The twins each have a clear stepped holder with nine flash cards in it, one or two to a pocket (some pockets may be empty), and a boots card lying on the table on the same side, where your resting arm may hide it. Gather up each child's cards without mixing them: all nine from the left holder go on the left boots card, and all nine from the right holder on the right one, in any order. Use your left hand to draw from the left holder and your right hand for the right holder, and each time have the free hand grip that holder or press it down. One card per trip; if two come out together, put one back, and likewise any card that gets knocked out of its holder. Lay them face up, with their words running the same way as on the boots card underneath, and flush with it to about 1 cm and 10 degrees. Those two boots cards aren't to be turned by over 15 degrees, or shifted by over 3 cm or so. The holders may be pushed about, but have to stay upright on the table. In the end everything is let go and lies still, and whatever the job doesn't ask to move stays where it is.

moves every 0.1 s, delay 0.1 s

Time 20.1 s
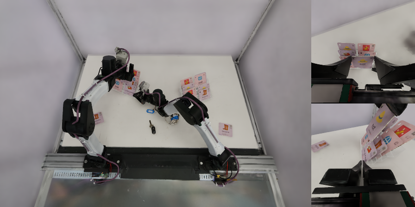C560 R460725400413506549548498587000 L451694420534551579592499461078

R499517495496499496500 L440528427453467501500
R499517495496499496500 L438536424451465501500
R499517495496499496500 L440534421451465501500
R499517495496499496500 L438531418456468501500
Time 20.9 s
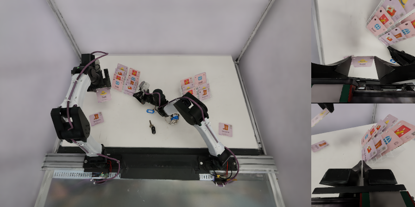C560 R460725400413506549548498587000 L415702390496591542597493523078

R499517495496499496500 L461527424475488498500
R499517495496499496500 L474516439481493499500
R499517495496499496500 L484511449485496498500
R499517495496499496500 L495508459487500498500
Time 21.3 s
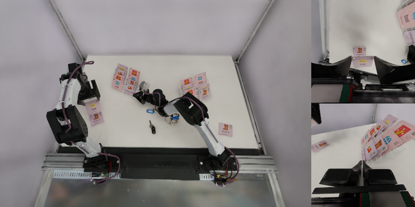C560 R460725400413506549548498587000 L401709375491596525592498539078

R499517495496499496500 L501506465489501497500
R499517495496499496500 L505504470490502497500
R499517495496499496500 L507503471490501497500
R499517495496499496500 L507503471491501497500
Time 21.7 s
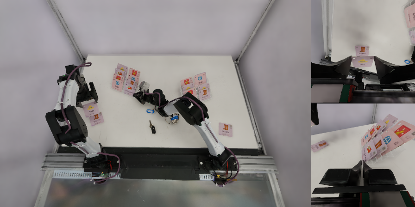C560 R460725400413506549548498587000 L399710373491597523592499539078

R499517495496499496500 L507503471491501497500
R499517495496499496500 L506503474491501497500
R499517495496499496500 L505502480493500497500
R499517495496499496500 L504502487494500498500
